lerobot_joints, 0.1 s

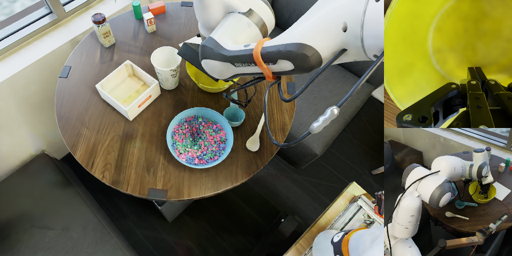R joints -15 16 12 -110 -24 128 92, 621 -93 28, 4 -25 -97, 99 13 0, 4. Camera 264 332 666, 35 -30 -89, -64 -77 0
{"j1.pos": -15.5, "j2.pos": 15.9, "j3.pos": 12.4, "j4.pos": -110.4, "j5.pos": -23.6, "j6.pos": 127.5, "j7.pos": 92.2, "grip.pos": 5}

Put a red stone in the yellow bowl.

{"j1.pos": -15.0, "j2.pos": 15.1, "j3.pos": 12.0, "j4.pos": -111.2, "j5.pos": -23.5, "j6.pos": 127.6, "j7.pos": 92.2, "grip.pos": 0}
